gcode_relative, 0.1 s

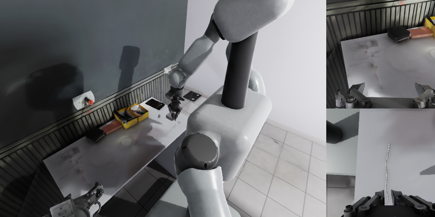R 349 -170 73, -1 0 -100, 100 8 -1, 15. L 285 456 205, 73 -31 -61, -37 -93 3, 89. Camera -103 470 796, 51 -59 -63, -76 -66 1

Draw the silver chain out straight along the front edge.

T1 G91 G1 X0.3 Y-24.6 Z4.6 A0.2 B-0.2 C0.7 S15.3
